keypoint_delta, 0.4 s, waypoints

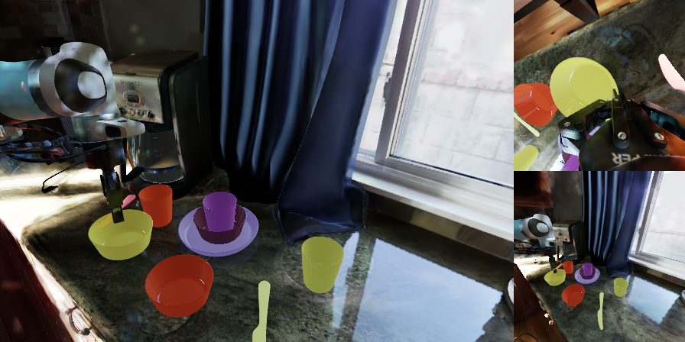R -294 409 555, 11 97 -24, -48 26 84, 2. Camera 481, 1 47 88, 100 -1 0

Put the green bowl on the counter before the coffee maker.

R501523506501502508506499501
